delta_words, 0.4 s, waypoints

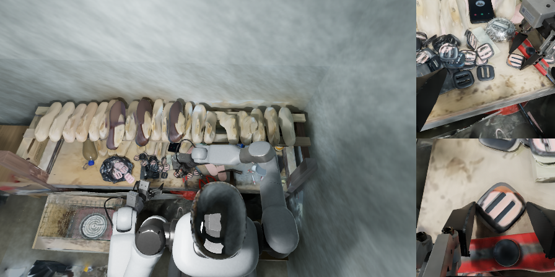R -193 1330 493, -51 86 -6, -10 0 99, 51. L -290 1173 395, 25 57 78, 95 -1 -30, 98. Camera 1340, 0 87 49, 100 0 0

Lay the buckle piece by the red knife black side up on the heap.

R right 1 away 2 cw 1 close 26
